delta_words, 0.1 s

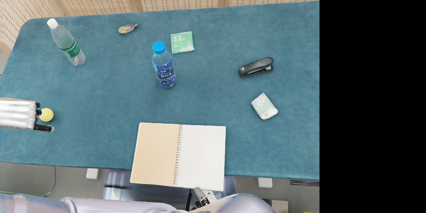R -21 857 133, -14 0 99, -1 100 0, 54, tips -23 92 120, -37 141 134, -33 84 76, -47 88 63, -61 83 52. L -484 665 304, -10 100 1, 99 10 -13, 81, tips 4 83 129, 18 153 144, 24 80 83, 42 84 81, 55 82 65. Camera 858, -14 88 45, 99 16 0

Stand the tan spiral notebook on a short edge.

R up 1 away 12 tipaway 0 close 3t500500500i500500500 L right 0 tipaway 0 close 1t500499500i500501500
